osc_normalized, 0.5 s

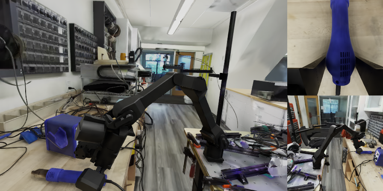R 450 206 17, 40 -3 -92, -5 -100 1, 51. Camera 295 578 367, 4 -98 -19, -100 -5 5

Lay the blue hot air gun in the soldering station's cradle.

[0.004, -0.012, 0.221, 0.155, -0.111, -0.011, 0.77]
